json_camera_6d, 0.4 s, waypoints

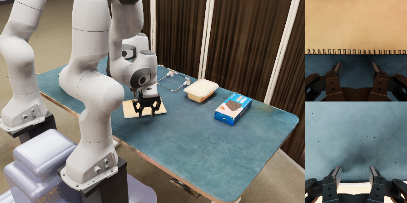R -28 64 1361, -2 82 58, -98 9 -16, 45. L -63 -39 1529, 0 87 49, -98 9 -16, 45. Camera 807, 0 -85 -53
{"right": {"position": [-0.028, 0.064, 1.361], "rotation": [0.185, 0.570, -0.801, -0.983, 0.094, -0.160], "gripper": 0.045}, "left": {"position": [-0.063, -0.039, 1.529], "rotation": [0.186, 0.477, -0.859, -0.983, 0.092, -0.162], "gripper": 0.045}}

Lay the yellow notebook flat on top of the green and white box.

{"right": {"position": [-0.028, 0.070, 1.367], "rotation": [0.184, 0.570, -0.801, -0.983, 0.094, -0.159], "gripper": 0.045}, "left": {"position": [-0.062, -0.032, 1.533], "rotation": [0.185, 0.478, -0.859, -0.983, 0.093, -0.161], "gripper": 0.045}}
